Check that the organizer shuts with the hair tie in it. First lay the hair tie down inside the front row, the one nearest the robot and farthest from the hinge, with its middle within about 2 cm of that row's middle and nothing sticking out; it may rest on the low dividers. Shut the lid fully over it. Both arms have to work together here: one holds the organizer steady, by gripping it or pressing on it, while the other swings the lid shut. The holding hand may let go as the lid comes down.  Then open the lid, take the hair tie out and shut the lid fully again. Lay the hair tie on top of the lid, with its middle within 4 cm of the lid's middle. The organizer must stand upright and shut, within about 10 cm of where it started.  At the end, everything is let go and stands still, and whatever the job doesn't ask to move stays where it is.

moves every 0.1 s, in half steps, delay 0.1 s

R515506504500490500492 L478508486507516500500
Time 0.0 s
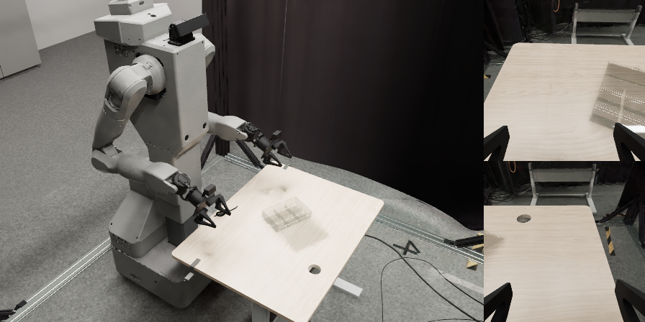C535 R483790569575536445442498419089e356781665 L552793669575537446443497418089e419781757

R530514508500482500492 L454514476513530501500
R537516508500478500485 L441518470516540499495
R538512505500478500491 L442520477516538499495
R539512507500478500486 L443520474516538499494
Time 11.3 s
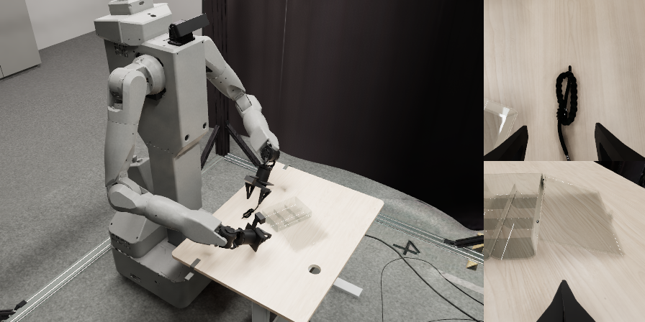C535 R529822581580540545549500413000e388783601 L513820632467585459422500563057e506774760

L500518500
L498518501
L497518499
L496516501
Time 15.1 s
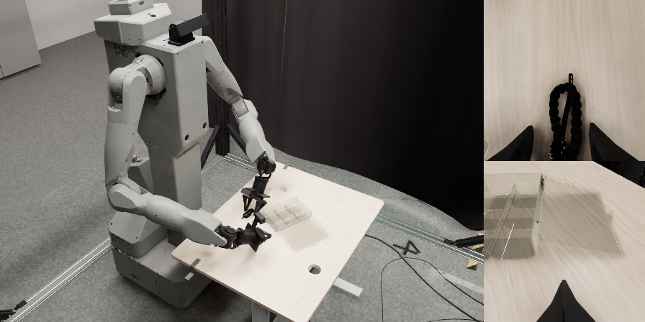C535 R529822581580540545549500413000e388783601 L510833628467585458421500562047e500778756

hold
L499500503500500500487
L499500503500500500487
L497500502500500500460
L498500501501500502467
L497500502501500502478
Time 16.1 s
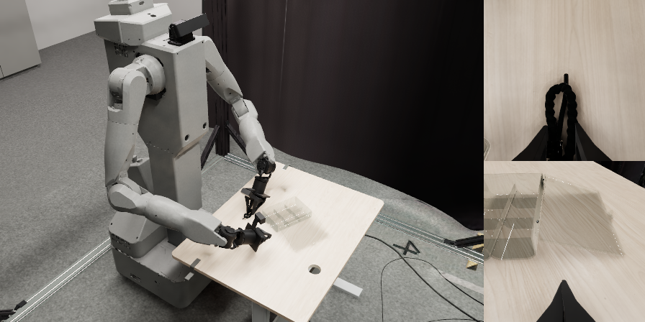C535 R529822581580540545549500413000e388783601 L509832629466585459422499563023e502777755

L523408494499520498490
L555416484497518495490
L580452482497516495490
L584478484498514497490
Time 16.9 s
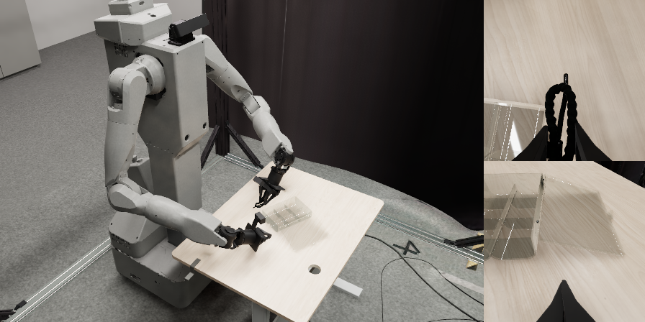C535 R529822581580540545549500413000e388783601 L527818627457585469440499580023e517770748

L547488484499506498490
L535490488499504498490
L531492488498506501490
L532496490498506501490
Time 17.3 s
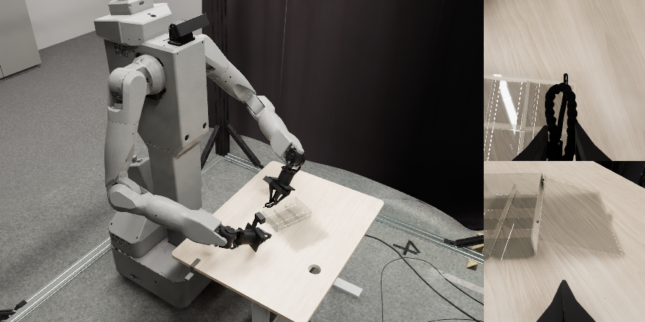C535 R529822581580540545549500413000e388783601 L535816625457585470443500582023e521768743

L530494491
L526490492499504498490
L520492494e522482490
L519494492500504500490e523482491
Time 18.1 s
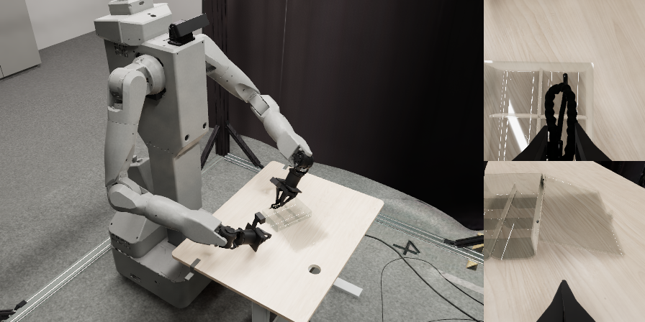C535 R529822581580540545549500413000e388783601 L541817623455585472447499585022e525765739

L506496498
L506496498
L506496498
L503496498
L503496498
hold
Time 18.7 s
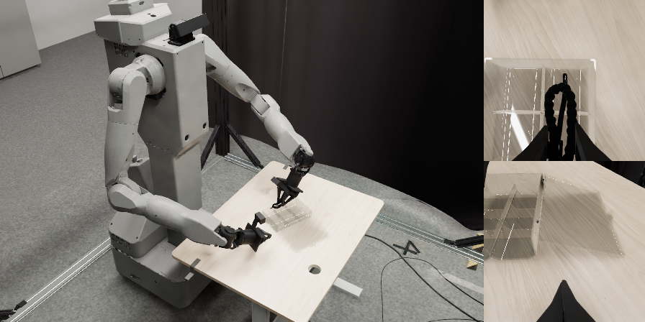C535 R529822581580540545549500413000e388783601 L542816623455585472447500585022e526764739

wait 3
L499518506498502501490
L498536508
L498544508
L495542506
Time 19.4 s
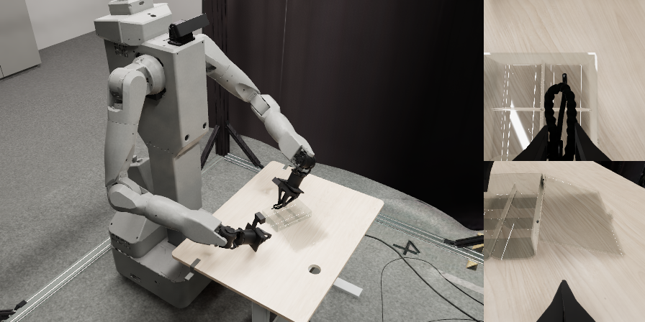C535 R529822581580540545549500413000e388783601 L543820625455585472448500585022e525765739

L493534500
L493532497
L496522498
L496512501
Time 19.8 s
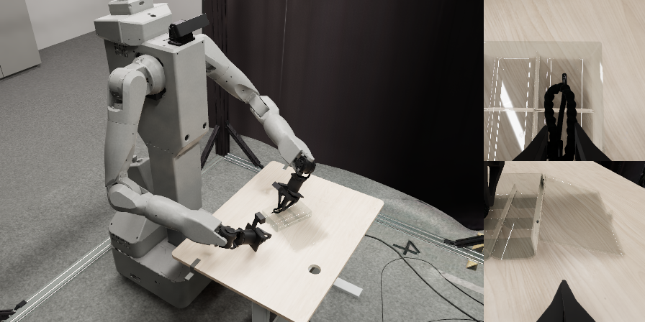C535 R529822581580540545549500413000e388783601 L543825625454584472448500585022e524766738

L497504499499500498514
L497502499499500498513
L497502499500500500512
L496502501
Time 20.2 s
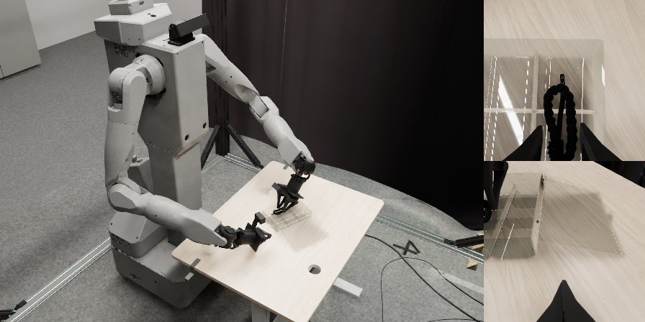C535 R529822581580540545549500413000e388783601 L543825625454584472448500585033e524766738

hold
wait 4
L501474502
L502448503
R512512504 L520456525499502498495
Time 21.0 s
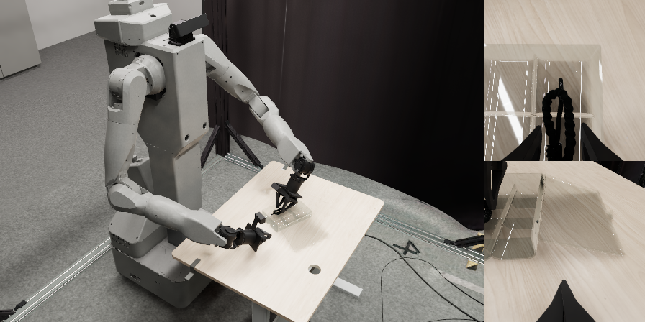C535 R529822581580540545549500413000e388783601 L541824624454584472448500586033e524766739

R522524507 L546478549499500498495
R519520506 L541498545
R519518514 L535504547503498501494e518478534
R520520511 L528504544501500502494e516480533
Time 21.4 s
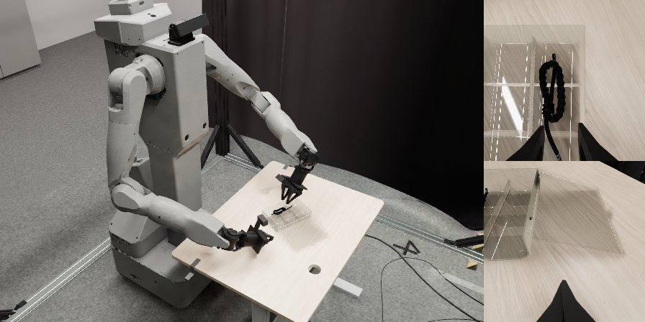C535 R532825582580540545549500413000e392783601 L549819632455585472448501585026e527762745

R519522504 L528502541
R520518508 L532508536
R520516511 L527514528
R518514509 L518518522
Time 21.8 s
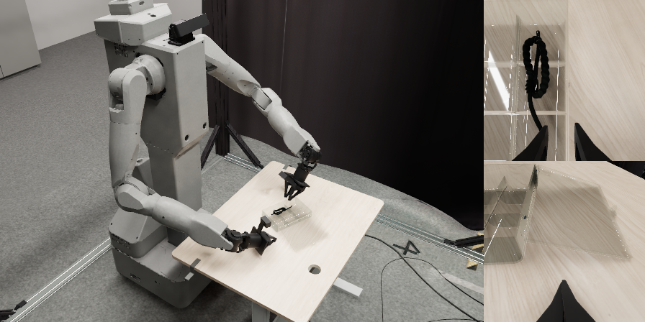C535 R535828583580540545549500413000e395783602 L552820638455585472449501586022e528760749

R512508506 L508512512
R509504506 L503512505
R508504504 L502512499
R509504506 L502516499
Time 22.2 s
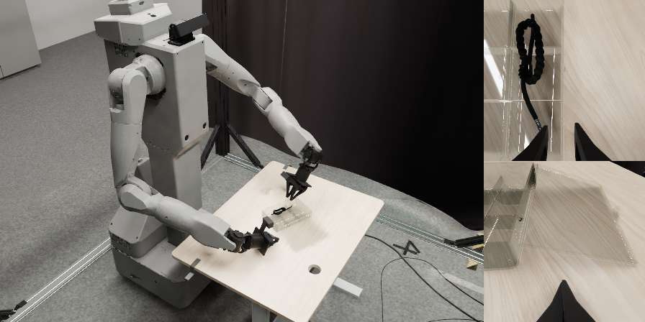C535 R538830583580540545549500413000e398784603 L554823640455585472449501586022e528760750

R508504509 L501516502
R510502508 L499518498e503498498
R507504507 L497518499
R506504505 L501510502
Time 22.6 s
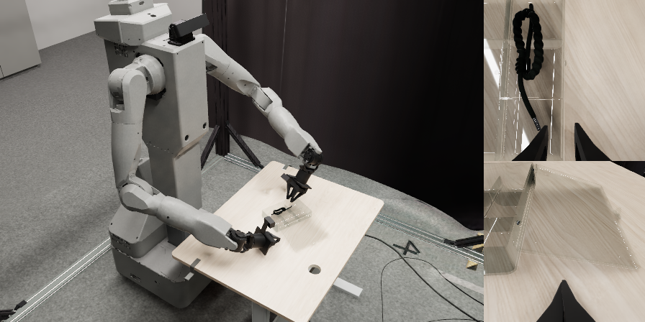C535 R539830584580540545549500413000e399784603 L553827641454585473449500586022e528761750

R502502503 L504500499
L506498498500498500478
L506498498500498500478
L506498498500500500490
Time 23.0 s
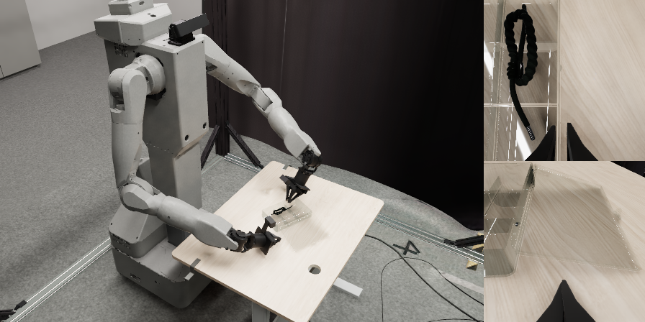C535 R539830585580540545549500413000e399784603 L552827640454584472449500586002e528761749

L506500501
L506500501
hold
hold
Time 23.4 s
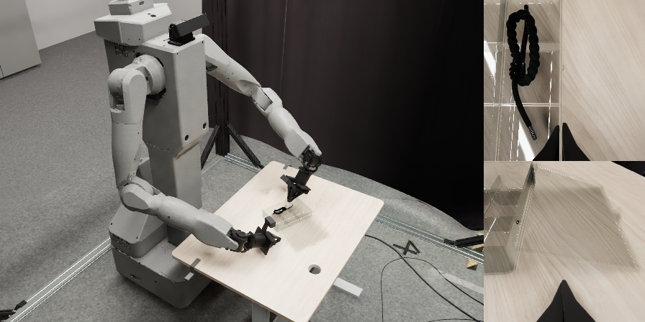C535 R539830585580540545549500413000e400784604 L553827640454584472449500586002e528760749

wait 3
R510502508
R521502512
R529498517502498496500
R533492516504498495500
R534478503506500488500
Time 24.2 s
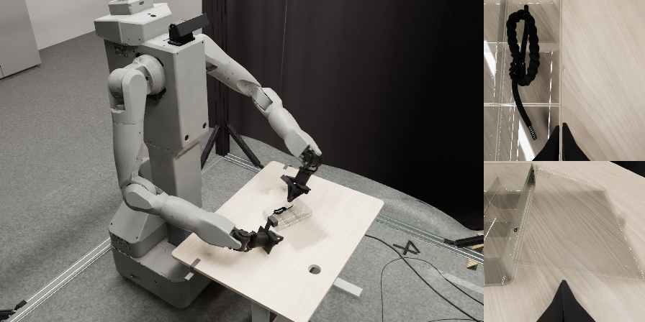C535 R543831587580539546550500413000e402784604 L553827640454584472449500586002e528760749

R536466492512500482500
R538450478512500479500
R544436465511502480500
R537440469507502485500
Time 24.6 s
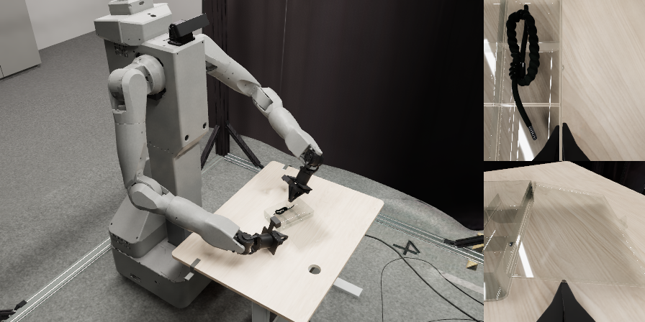C535 R548828586582530549551501414000e408784605 L555826640455585471447501585002e528760749

R535434466503502491500 L494500502
R533432470 L494500502
R523446477 L496500501
R508436497
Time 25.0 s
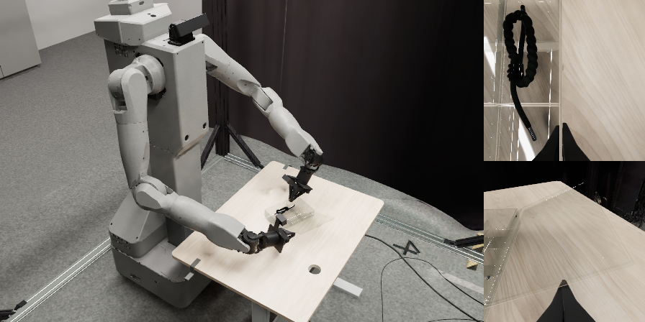C535 R554818580584525548550500413000e412782603 L555826640455585472448501585002e528760749

R493428517
R487432524
R475452534497500499500
R469460543494502502500 L502498496
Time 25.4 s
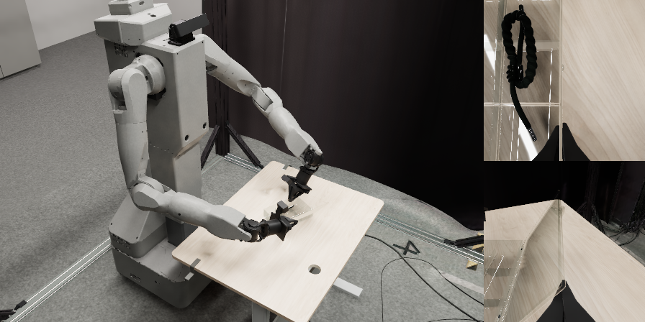C535 R554802584585523547549499413000e409782603 L554826641455585472448500586002e528760749

R469468543
R467476547488502501500
R464482554477506501500
R466486550481502501500
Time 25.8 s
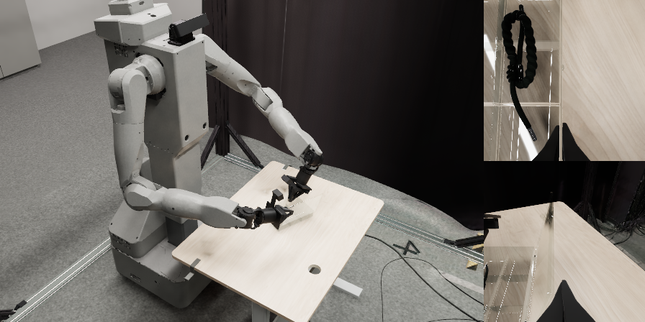C535 R549796591587528541546489412000e400784605 L554826641455585472448500586002e528760749

R466500550481502501500
R468510542472508505500
R469504546466508504500
R470508548468504503500
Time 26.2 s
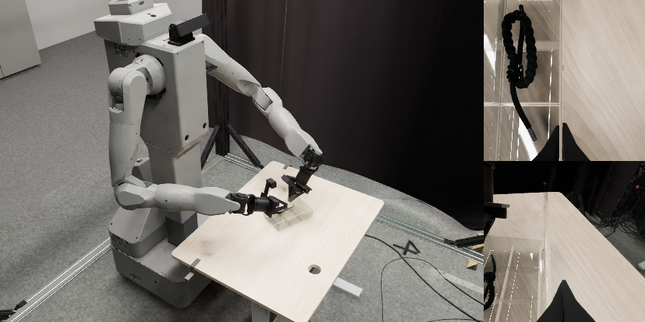C535 R545795599588535533543475413000e392785607 L554826641455585472448500586002e528760749

R479510529467506501500 L500500500500500500516
R484508516465508502500 L500500500500500500516
R485510513466508504500 L508482504500500500514
R485508517468508503500 L513466508
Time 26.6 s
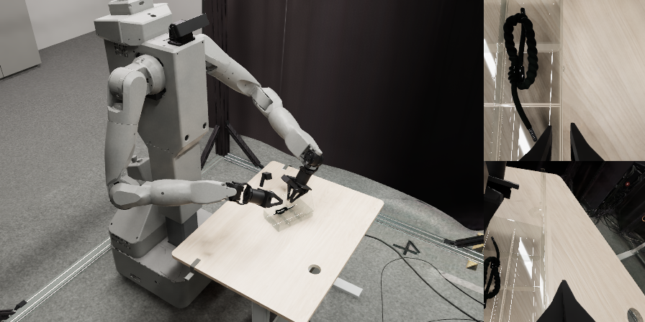C535 R541797605589543517539452421000e385785608 L554826640454585472449500586017e528760750

R479518529468508503500 L519458514
R473526538466508504500 L532456522
R469540546466506504500 L538464537501498497510
R467548547468506503500 L539474549502498499510
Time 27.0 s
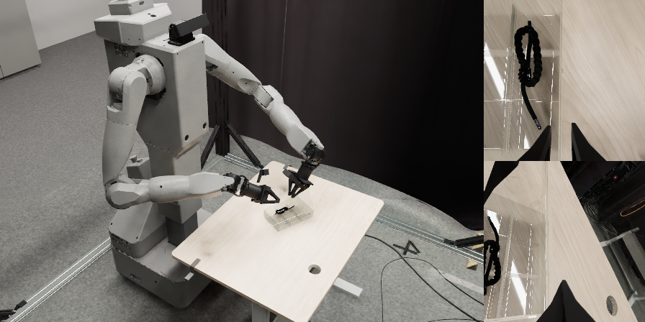C535 R538800610589546503535436431000e382785609 L556819642454584472449501586019e530758752

R470558538471508503500 L537480557502498499514
R474560530473508504500 L536484555502500499509e516468540
R484544519483506504500 L524492542502500499506e514472531
R488536511492504503500 L518496522
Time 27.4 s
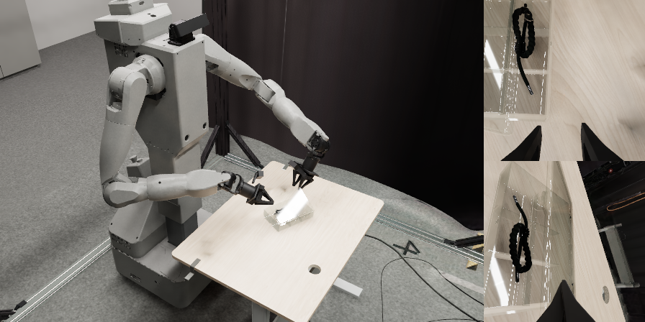C535 R533810618588546489533424445000e377785612 L562815651454584472448501586034e532754758

R492532506493502500500 L510496508
R493532507493502500500
R494532509
R493526507
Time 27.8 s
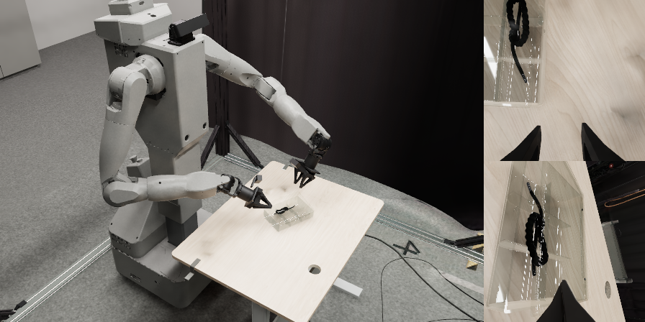C535 R532816619588546485532421449000e376786614 L564814653455585472448500585034e533752760

R495520506
R497518502
R497520502 Le509488503
R497520502 Le509486503
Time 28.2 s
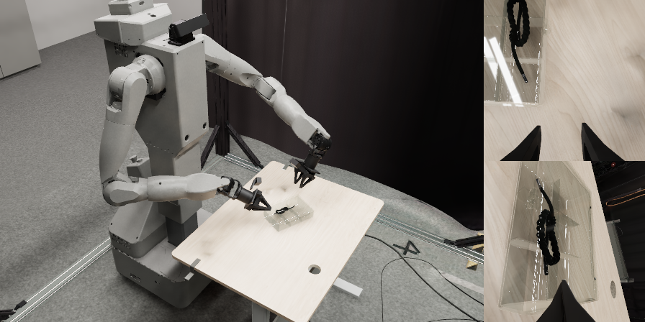C535 R532819619588545485532421449000e376786615 L564814653455585472448500585034e533751760

R497518502
R497514502 L507498503
R495514503 L501504504
R494512502 L497506502
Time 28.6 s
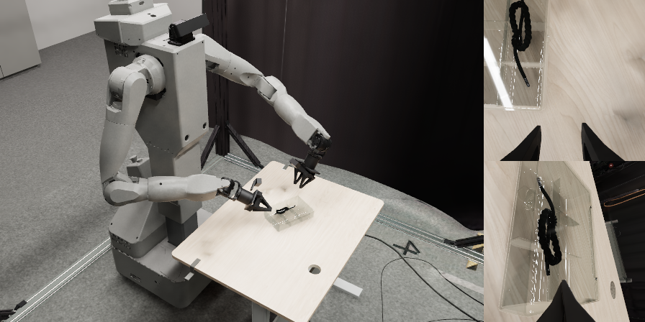C535 R532819619588544484531420449000e376786616 L564814652455584472448501586034e534750760

R494512502
R494512502
R495510503
R495510503
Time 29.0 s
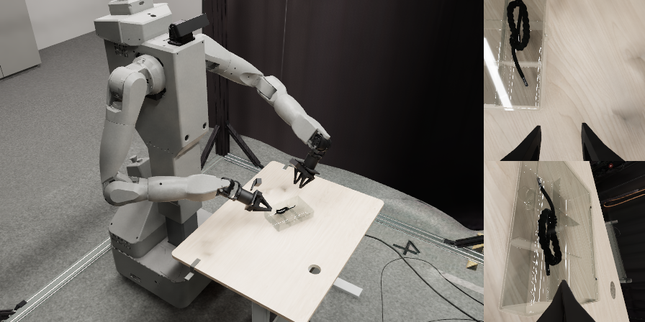C535 R532819619589544485531420449000e376786616 L564814652455585472448501586034e534750760

R495510503
R497508502
R498484501
R500458500500500500500
R497450527495500496500
R499444552492502491500
R497456556494500492500
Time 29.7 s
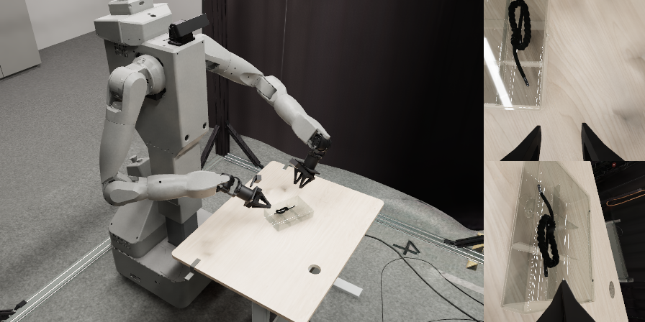C535 R531815623588545483532419451000e376786617 L564814652455585472448501586034e534750760

R498472560489502488530
R503474561480504485530
R505478560481502486524
R523498555483500485536
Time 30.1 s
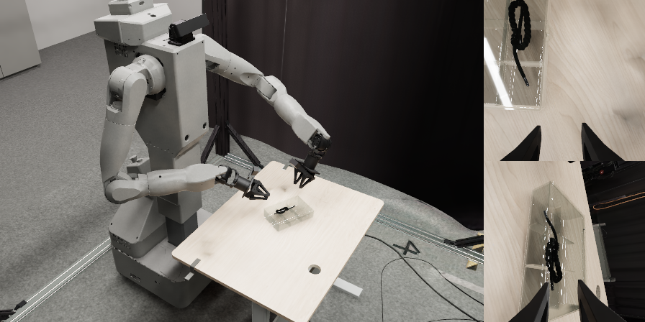C535 R529813638590539480528414458029e376788622 L564814652455585472448501586034e534750760

R539506532479504483531e531512549
R535508515485504489519e527510542
R535496505494502492500
R539486490498502489500
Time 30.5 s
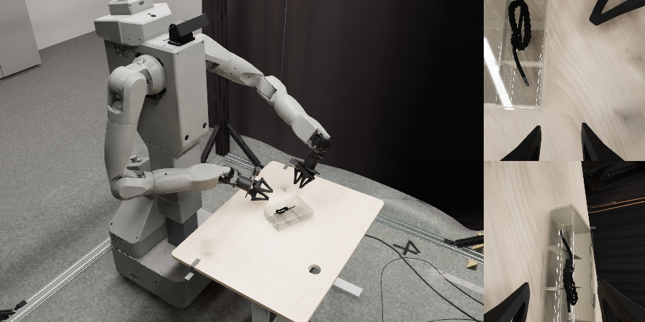C535 R534817644592532476523409465059e380789629 L564814652455585472448501586034e534750760

R538492481498502494500
R536492478
R532484483498500494500
R527482486498500494500
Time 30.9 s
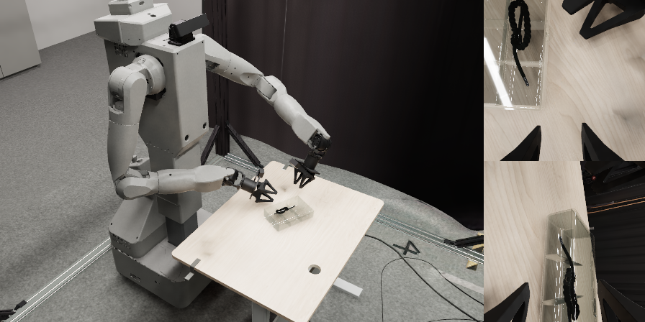C535 R539820641591532475523409467059e383790631 L564814652455585472448501586034e534750760

R523484491498500494500
R522484490498500494500
R520486486498502494500
R519484482498502494500
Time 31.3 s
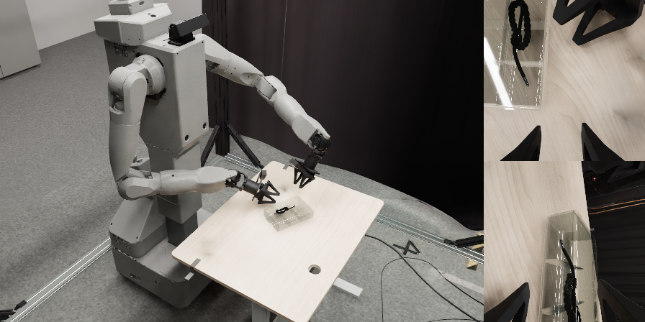C535 R541822640591532475523409467059e386790630 L564814652455585472448501586034e534750760

R515482487500502493500
R512478492500500493500
R510478493
R508480494
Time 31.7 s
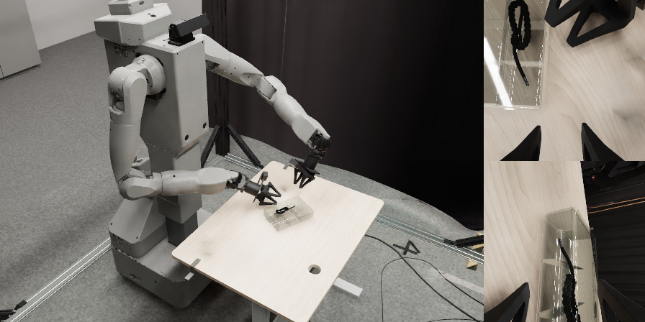C535 R542822639591532475523409467059e387790630 L564814652455585472448501586034e534750760

R508480494
R508480494
R507484495
R505488497
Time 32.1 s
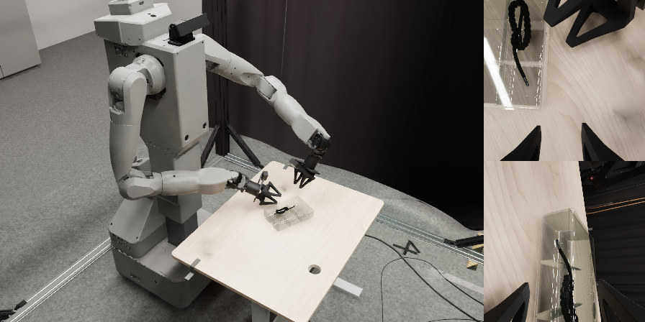C535 R542821639592531475522408467059e387790630 L564814652455585472448501586034e534750760

R503492498
hold
hold
hold
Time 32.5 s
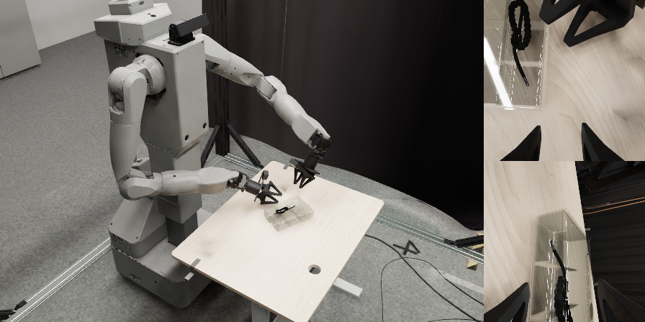C535 R543820638592530475521408467059e387790630 L564814652455585472448501586034e534750760

R511500488500502500500
R522500475500504500500
R524498471
R520496476
R509490489
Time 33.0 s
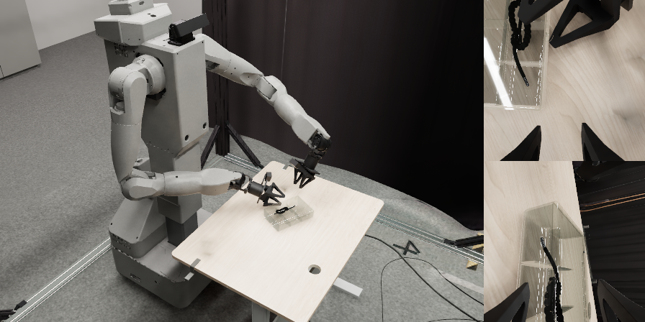C535 R546819633592529473519408467059e390790629 L564814652455585472448501586034e534750760

R504488495
R501474497
R500460500
R504440495
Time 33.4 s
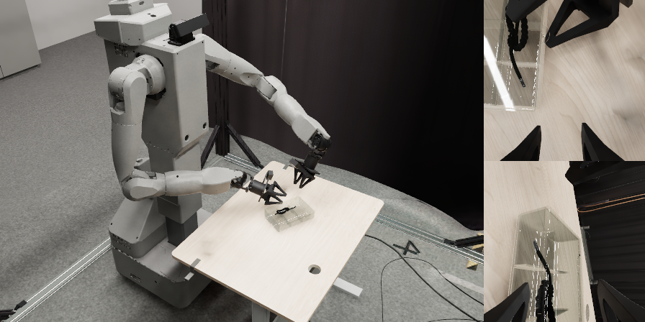C535 R547815634592530474520409465059e391790628 L564814652455585472448501586034e534750760

R507428485
R506448488
R504472492
R495508506498500501493
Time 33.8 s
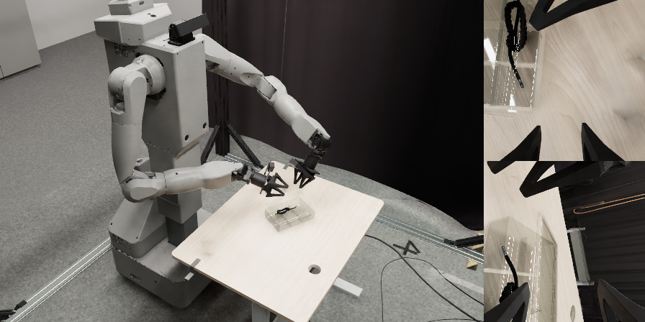C535 R549804632592528474519408466059e391790626 L564814652455585472448501586034e534750760

R489522515498502501493e488504528
R485530517498502501493e485504535
R483538521
R496526512
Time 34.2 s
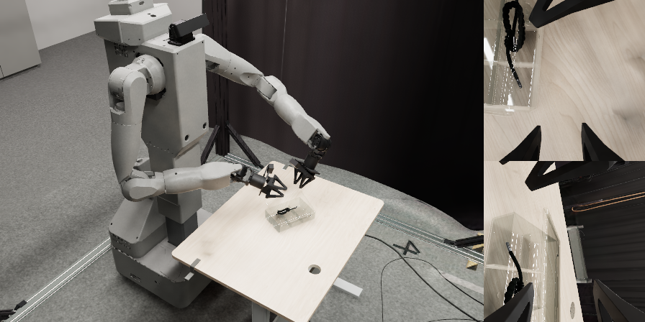C535 R547809633592529472519408466050e390790628 L564814652455585472448501586034e534750760

R506514498
R509510492
R509504484
R509504484
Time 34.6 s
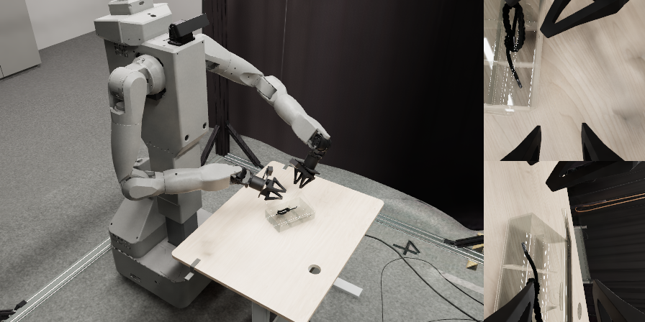C535 R547811633592529473520408467050e390790629 L564814652455585472448501586034e534750760

R508504487
R508506487
R504504492
R502502496501500502494
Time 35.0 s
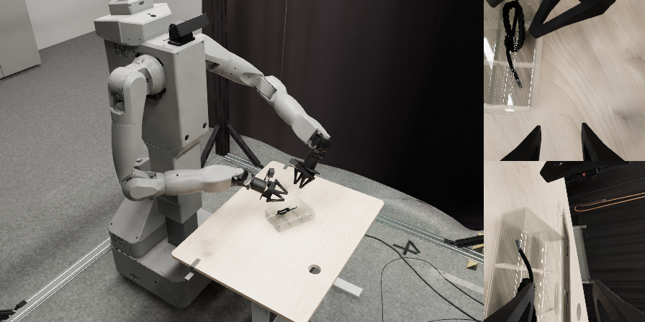C535 R549812631592529473519408467050e391790628 L564814652455585472448501586034e534750760

R502502499501500502494
R502502499500500500460
R502502499500500500460
R500502500500500500470
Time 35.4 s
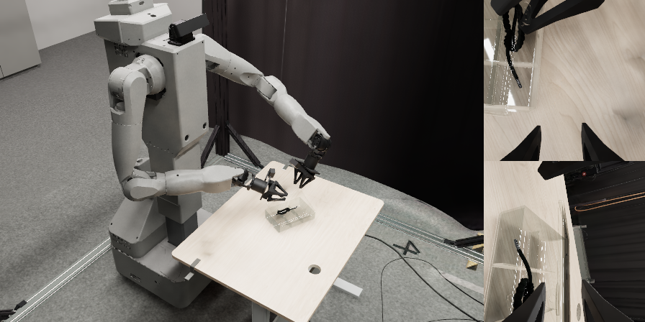C535 R549812630592530473520408466015e392790628 L564814652455585472448501586034e534750760

R500500500500500500486
R500500500500500500486
R500500500500500500487
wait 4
R502482496513500508490
R505462494529500517490
